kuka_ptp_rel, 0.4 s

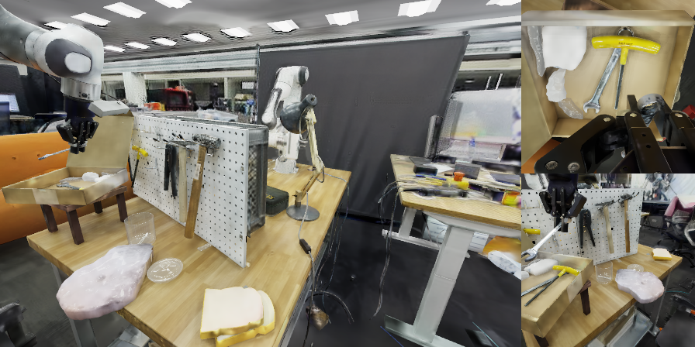R joints 13 13 23 -115 16 130 -95, 468 397 314, -10 28 -95, -88 -47 -4, 19. Camera 147 -439 464, 84 45 -30, 48 -88 3

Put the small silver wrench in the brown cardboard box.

PTP_REL {A1 -0.21, A2 -1.12, A3 1.14, A4 -3.53, A5 6.24, A6 3.57, A7 1.21}
GRIP(0.0)
